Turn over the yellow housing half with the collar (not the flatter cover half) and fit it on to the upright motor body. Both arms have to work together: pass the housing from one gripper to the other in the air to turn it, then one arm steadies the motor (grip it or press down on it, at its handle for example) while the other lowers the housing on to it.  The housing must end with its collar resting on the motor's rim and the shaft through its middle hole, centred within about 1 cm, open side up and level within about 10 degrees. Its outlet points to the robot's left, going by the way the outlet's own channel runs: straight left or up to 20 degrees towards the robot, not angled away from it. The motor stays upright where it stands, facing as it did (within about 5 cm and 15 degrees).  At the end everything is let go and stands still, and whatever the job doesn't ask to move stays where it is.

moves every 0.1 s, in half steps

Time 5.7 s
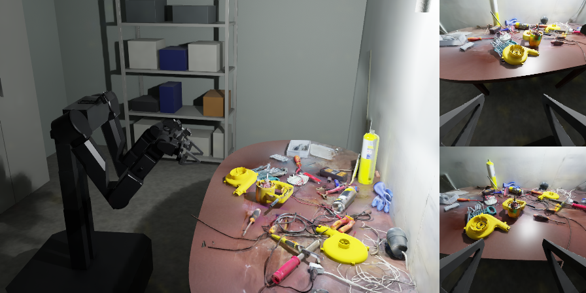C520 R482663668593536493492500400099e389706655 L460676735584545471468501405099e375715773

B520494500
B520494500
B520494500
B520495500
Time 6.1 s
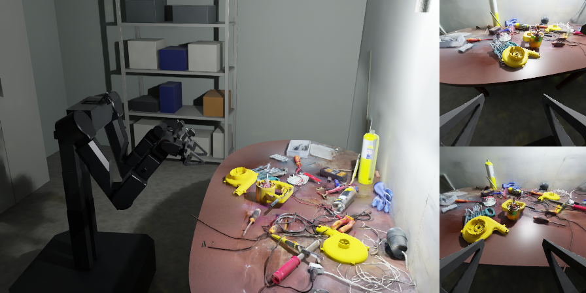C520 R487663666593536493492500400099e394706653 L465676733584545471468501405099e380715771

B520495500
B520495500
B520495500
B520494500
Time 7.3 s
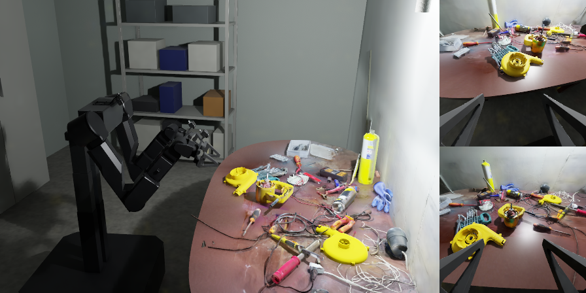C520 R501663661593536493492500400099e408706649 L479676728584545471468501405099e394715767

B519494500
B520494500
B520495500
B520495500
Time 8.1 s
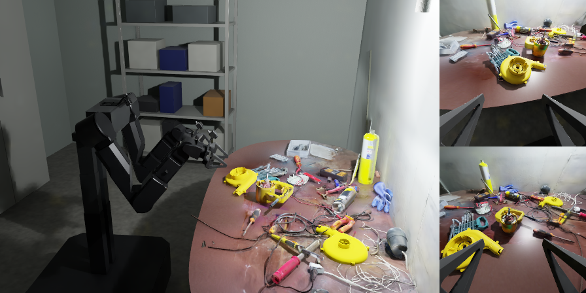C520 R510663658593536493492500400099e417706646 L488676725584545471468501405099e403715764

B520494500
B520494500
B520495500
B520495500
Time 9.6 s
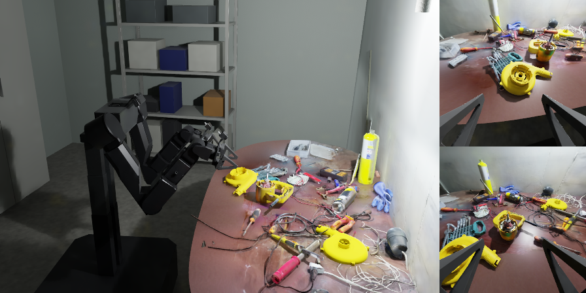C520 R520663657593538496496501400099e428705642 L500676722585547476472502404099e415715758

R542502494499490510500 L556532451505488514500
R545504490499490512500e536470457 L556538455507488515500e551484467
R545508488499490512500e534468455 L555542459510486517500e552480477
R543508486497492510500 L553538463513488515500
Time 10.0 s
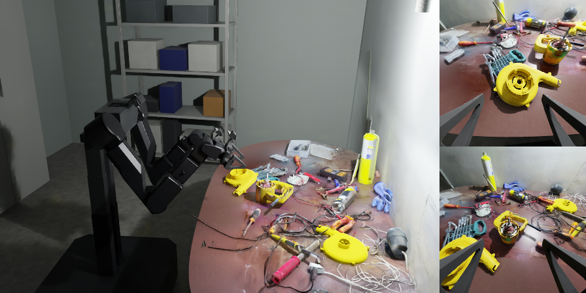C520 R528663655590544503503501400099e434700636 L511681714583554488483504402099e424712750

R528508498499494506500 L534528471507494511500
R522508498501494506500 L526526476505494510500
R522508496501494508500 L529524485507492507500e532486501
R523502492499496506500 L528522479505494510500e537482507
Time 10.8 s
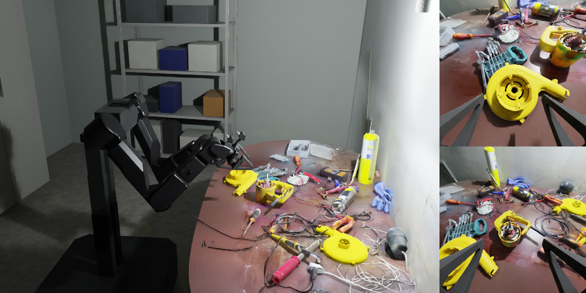C520 R535664655587549510510501401099e439695631 L519687707578562497491507401099e433708745

R512502499 L513512491504496504500e525488512
R512502497500496502500 L516510495508498503500
R512504497 L517516509508496503500
R509502493 L511516511506496503500
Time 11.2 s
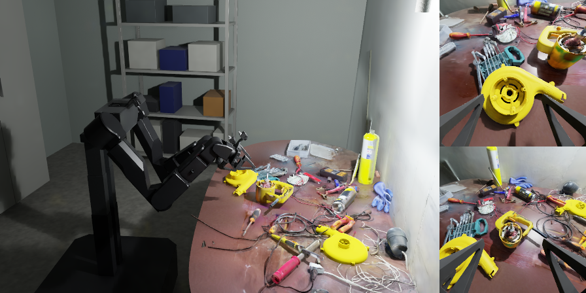C520 R536664656586550512513501401099e440694630 L521688704577563498491507401099e436706745

R506500495 L507512509
R504500496 L505506510
R504500496 L505506510
R504500496 L505504510
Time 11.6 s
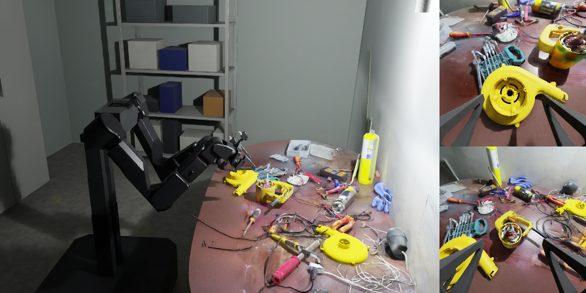C520 R536664656586550512513501401099e440694630 L521688704577563498492508401099e437706745

L505504510
L503504508
L503506508
L501504506
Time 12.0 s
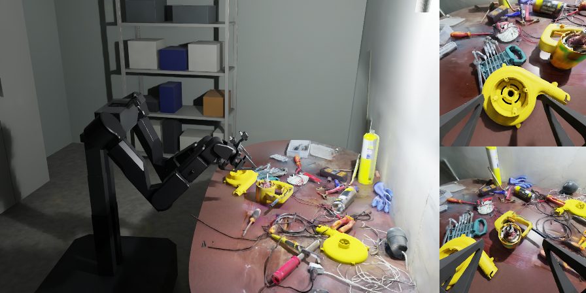C520 R537664655586550512513501401099e441694630 L522688705577564500492509401099e437706745

L501504506
hold
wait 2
L506518503
L512532505498500498500
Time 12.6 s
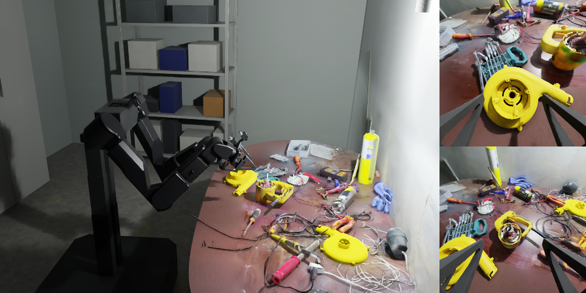C520 R537664655586550512513501401099e441694630 L523689706579562500492510401099e437706746

L511542507
L507540509e498502524
L501534508e502500526
L503526508
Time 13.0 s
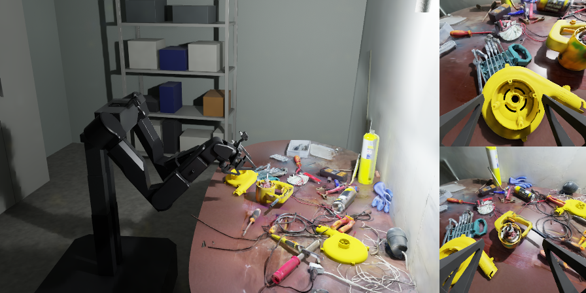C520 R537664655586550512513501401099e441694630 L525694708579562501493510401099e437706749

L504518498
L501520494
L502522498
L502524500e504498518
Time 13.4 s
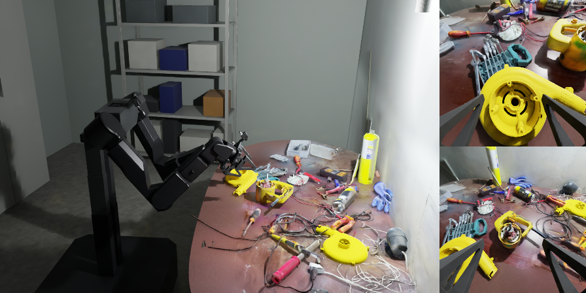C520 R537664655586550512513501401099e441694630 L527696707579562500493509401099e437706750

L500526502e504498522
L500516504
L498508498
L497504492
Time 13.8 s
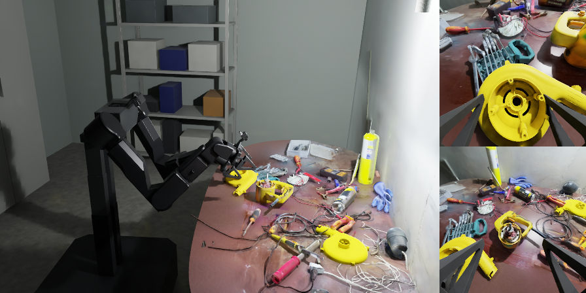C520 R537664655586550512513501401099e441694630 L527699708578562501493510401099e438705753

L497504494
L495506494
L497504494
L500500496
L500500496
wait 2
L495504494
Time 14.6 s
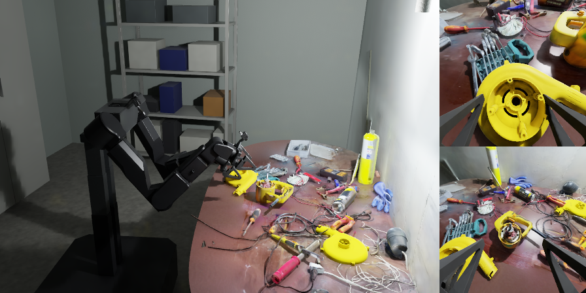C520 R537664655586550512513501401099e441694630 L527699708578562500493509401099e438705753

L491506489
L493504491500500498460
L493506491500500498460
L493506493500500500460
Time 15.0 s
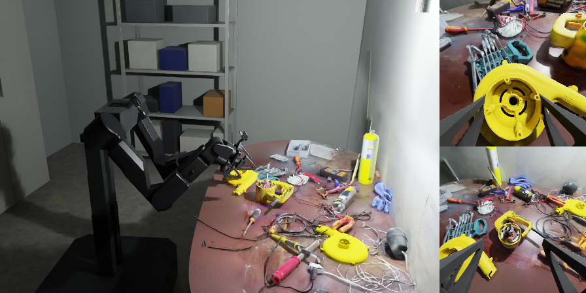C520 R537664655586550512513501401099e441694630 L527699708579562500493509401084e438706753

L493506493500500502460
L493506493500502502460
L493506493500502500460
L489488493
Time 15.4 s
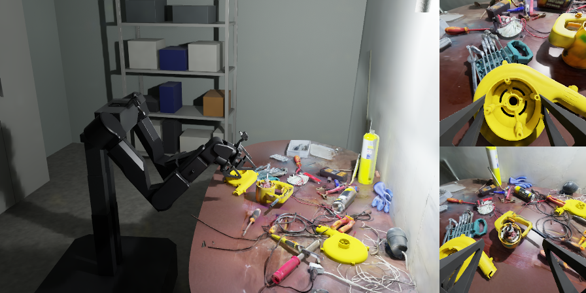C520 R537664655586550512513501401099e441694630 L526699707579561500493509401084e438706752

L485472493
R502500498512496501494 L483444493496502500490e524484504
R504500496526492500494 L487418491494502499490e536478503
R503500488518498498500 L498430496497502492490
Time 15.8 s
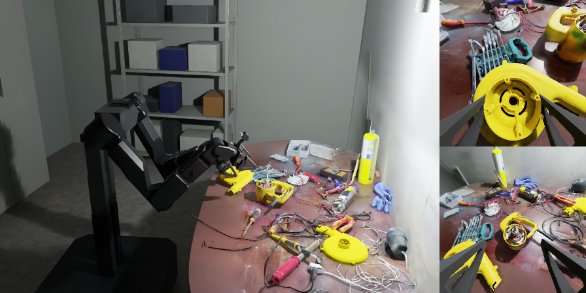C520 R537664656585548521517511402093e440694630 L522695706575567499492508401084e439705752

R503504490518496500494 L512424503483502489490
R502506496526490500494e489506491 L511430507470502499490
R505508486530494499490e487508491 L519422512462502499490
R502510482528494502493 L523420510459502495490
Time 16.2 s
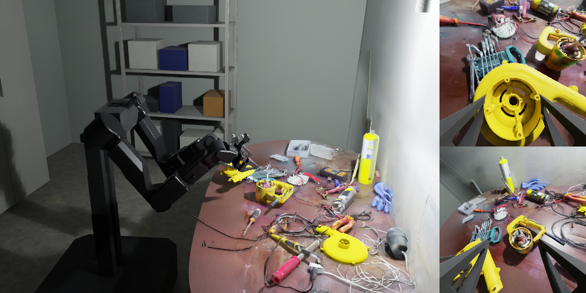C520 R538662656584541536525529408083e439694629 L523687705572568484490488401084e442703752

R503512488532492501490 L521430510462500497490e527480512
R503516488532492501494 L519436510462500499490e528480518
R503520490530492503490 L521430516465502495490
R503520494530492503493 L525434532464498497490
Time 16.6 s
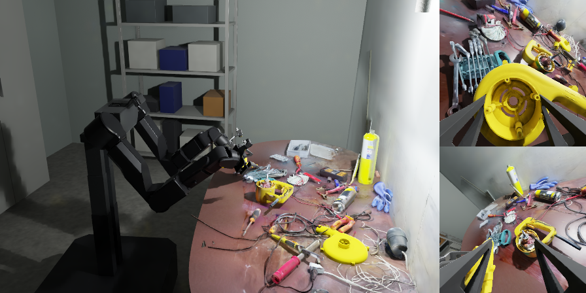C520 R539661654581530550532548418070e438696629 L525680703568564464489461409084e445700752

R504516504532492501489 L523438530464498499490
R505518508534492501493 L522434520464500497490e528478526
R504520520534490503490 L519434514462500497490e529476530
R505520534534488503494 L520436526470500497490
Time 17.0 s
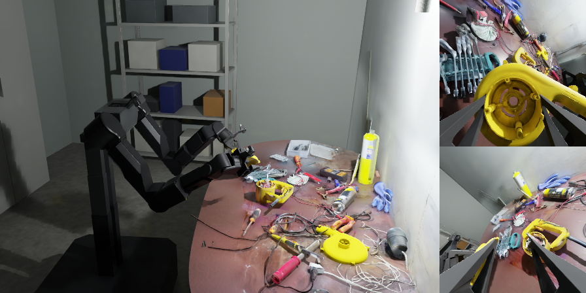C520 R540660653578516560538564433056e437697631 L528673703564555446490437423084e447699753

R506516544534488503494 L521438530468498499490
R508518545534488503500 L522438524464498501490
R507514556534488501495 L521440512462500501490e521482514
R509516559532488503500e499508532 L521442506460502501490e521480516
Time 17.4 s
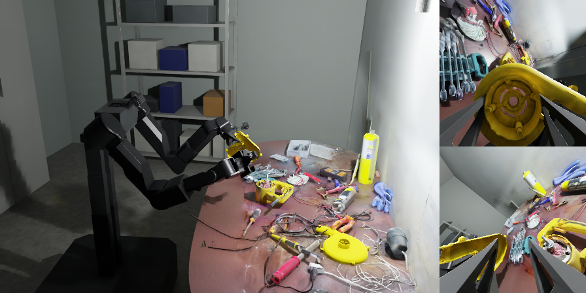C520 R541660660573500568544577453050e438698637 L530664704561540431492417444084e449698752

R508512570534486501495e499506532 L522450522470500501490
R508520572530488503500 L525452532466498503490
R508518588532486503495 L524448522462500503490
R506514594534484501500 L521446510462502503490e518484494
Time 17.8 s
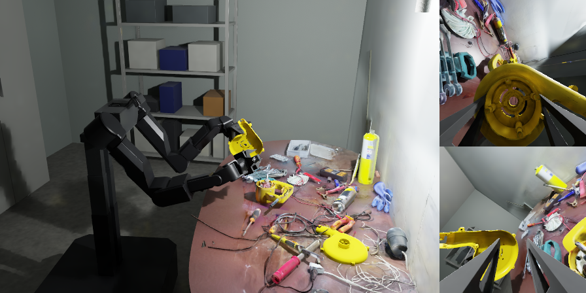C520 R543659672567482572549584475044e439698644 L533658706558525422495406466084e450697751

R505516558520490504500e499502514 L512458505478502500490e517484513
R504516550518492504500e500500502 L516466519486498499490
R500510550514492501500 L516464523480498502490
R506518550516492505500 L518458521476498500490
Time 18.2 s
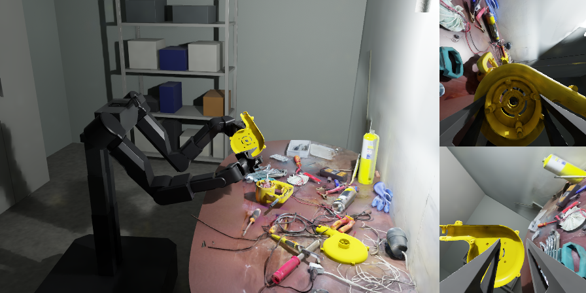C520 R545660680564473572549586489043e440697647 L535655708557516419499402480084e451696751

R503510536512494503500 L511462509484500497490e513488509
R500508542512494503493e504498500 L506468501488502497490e513490513
R499498536512494499493e505496490 L509472511494500497490
R498514540502492500500 L512472519490498499490
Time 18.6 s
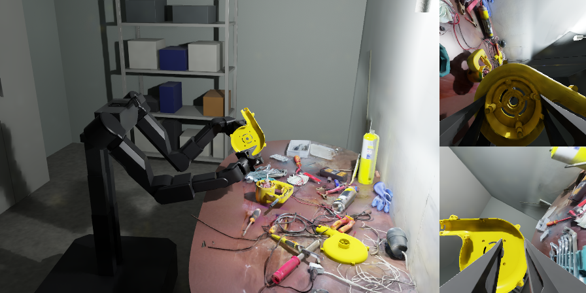C520 R544660688560466572549587500036e441697648 L535652706555509417500401489084e451695750

R504512520506496501500 L512468521490498497490
R504502518508498501500 L510470517490498497490
R504498522508498501500e507494491 L507470511490498497490e511490515
R502498522508496499500e509492485 L507468507490500497490e511490515
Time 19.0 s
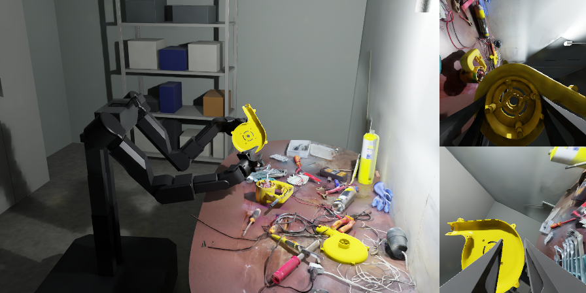C520 R545660689560461569549587506036e441696647 L536650707555503416501400497084e451695750

R497508534498492500500 L507476511496500496490
R501508510 L510478519
R501504506 L508478517
R498502504 L506476518
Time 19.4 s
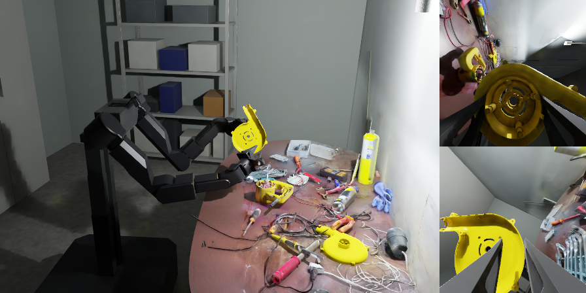C520 R545661692559462571549587507036e442695647 L536650706554503416502400498084e452695750

R498502504 L506476518
R498500504 L506476518
R498500504 L505482516
L503492512
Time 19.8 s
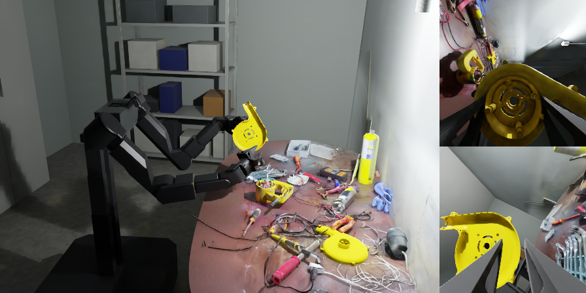C520 R545661692559462571549587507036e442695647 L537647708555501416500400498084e453694750

L500496504
hold
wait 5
R497508510500504500500
R496514520498506500500
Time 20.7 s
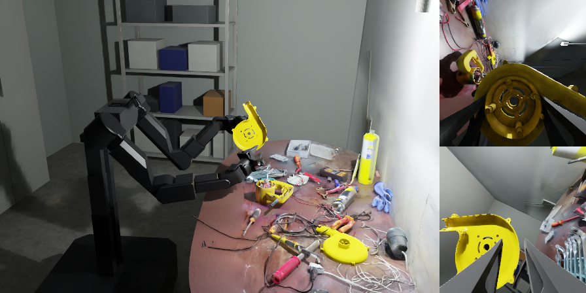C520 R546661691561462569549587505036e442695647 L537647708555501416500400498084e453694750

R492522523
R491516529498502502500e493506491
R493506529e501500486
R490502527496496496500
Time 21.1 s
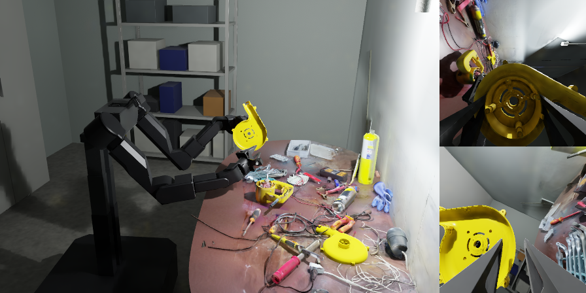C520 R545663699561463570548588505036e442696647 L537647708555501416500400498084e453694750

R499504506
R502508504
R503506508e504494482
R503506506e504494482
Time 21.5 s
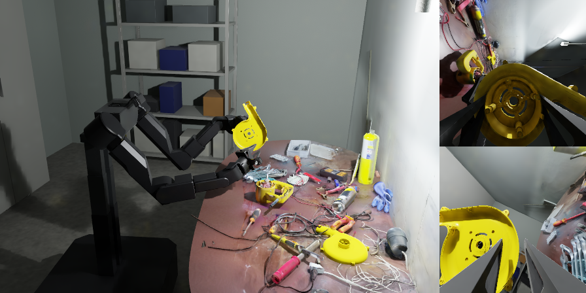C520 R544662700562460568549587506036e442696647 L537647708555501416500400498084e453694750

R500516504492498503500
R504508496
R503502492
R503502492
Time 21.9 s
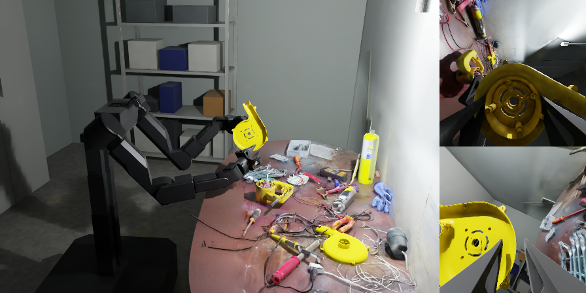C520 R544664700561462569548588506036e442695646 L537647708555501416500400498084e453694750

R503502492
R501500494
hold
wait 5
R503500506498500498490
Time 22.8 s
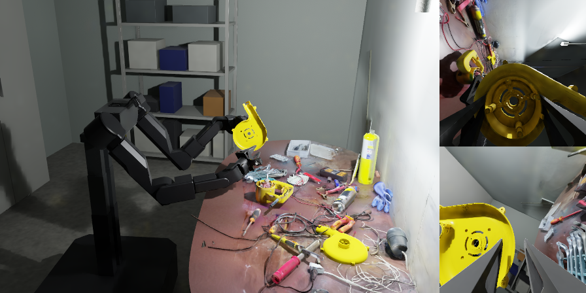C520 R545664700562463569548588504034e442695645 L537647708555501416500400498084e453694750

R505500512498500498490
R505498510500500498494
R503506510500500502474e507494491
R501512510500498504474e503496492
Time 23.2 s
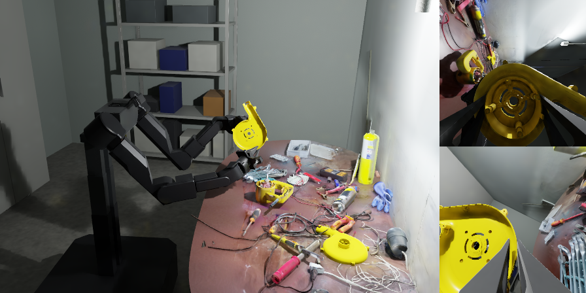C520 R546663700562462569549587503008e443694645 L537647708555501416500400499084e453694750

R497510506498498500488
R499504506
R499504506
R499504506
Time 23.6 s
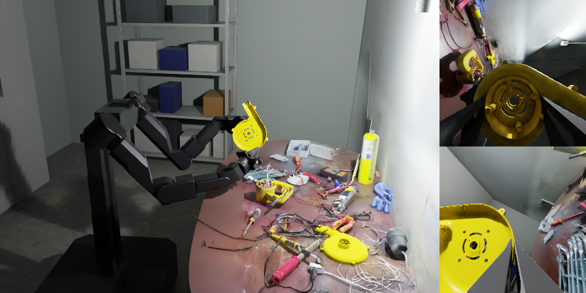C520 R546663700562462569549587503004e444694644 L537647708555501416500400499084e453694751

R499504506
R499504506
R498504504
R498504504
R498504504
hold
L500502500500500500516
L500502500500500500516
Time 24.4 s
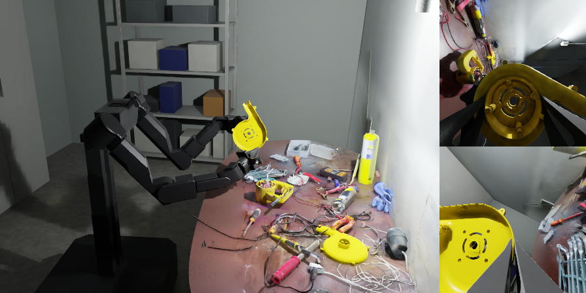C520 R546663701562463569549587503004e444694644 L537647708555501417500400499090e453694751

L500502500500500500515
R501498494
R501496494
R502496496
R500496498
R500498498 L497506528502500500493
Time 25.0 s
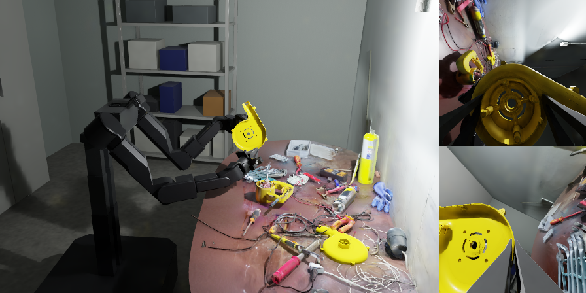C520 R545664701561463570549587503004e444694644 L537647708555501416499400498097e453694752

L495512559504500498493
L499514580506496495495
R504496476484502505496e502492458 L502526546513498485500
R506492453469504509496e502486430 L500544504522500476500
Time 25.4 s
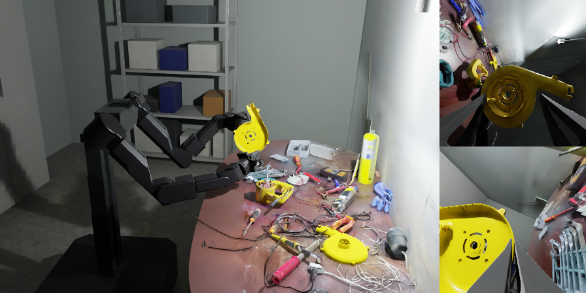C520 R547668700564473572542591496004e444693641 L537647719556500417487401491092e451695759

R500470430462506501496 L502562478524502480488
R504448431466508499496 L506570477527502482488
R501444440466504497496 L508568479526502480485
R501452444464504499496 L508568481526500480491
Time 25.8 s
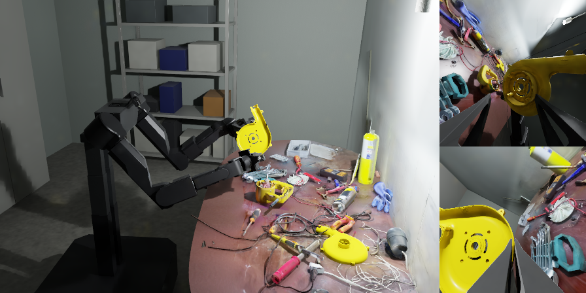C520 R548665687568496573535589471004e445689627 L538655716556503417467409474073e447698763

R503460442464506501496 L508570481527500482487
R503462440464504501496 L506570479527502482491
R505462441464504501496 L508568481526502480485
R507464441464506503497 L508568481527502482490
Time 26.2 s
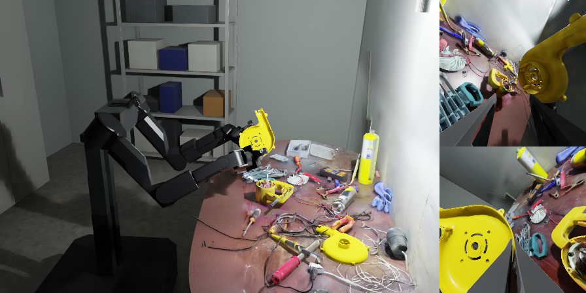C520 R550663675571519568528581448004e447680616 L539663712557507418450424459054e445698767

R505470443462506503497 L510570475527500482484
R505474445462506503497 L512566471526500480489
R505478445464506505497 L513566465527502482487
R506480447464504505497 L517564464527502482492
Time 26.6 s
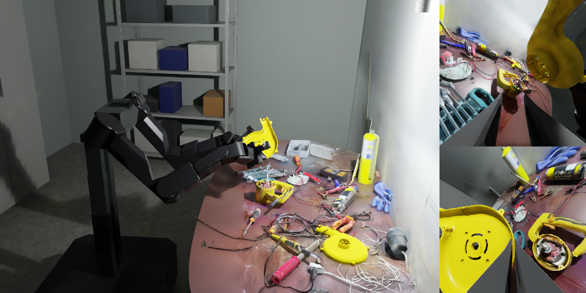C520 R551662664571541557521566427004e450670609 L542672706559510420437444446035e446697769

R507486445464504505497 L521556458526502480488
R511490443462506505497e510454477 L522554456526502480492
R511498441462508507497e511458483 L528540447526502478489
R511504445467510509497 L531538445526502476492
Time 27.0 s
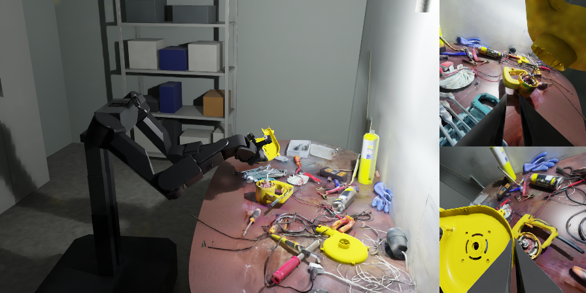C520 R552661656570558543516545412004e453661605 L546681698562514423429469437020e450694768

R513508441467510509497 L527536440522504480487
R512504447472508506497 L523536446519504486491
R510500455478506506497 L516528446513504489500
R505500469486504503497 L506518457508504495500
